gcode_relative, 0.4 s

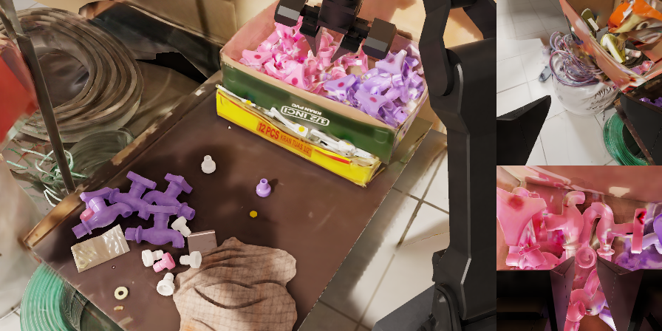R 449 -408 145, 20 -4 -98, -78 -61 -14, 26. L 352 308 297, 78 -1 -63, 0 -100 2, 86. Camera -49 43 655, 54 -32 -78, -51 -86 0

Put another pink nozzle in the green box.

T1 G91 G1 X-0.1 Y-0.1 Z0.7 A0.1 B-0.1 C-0.1 S34.5
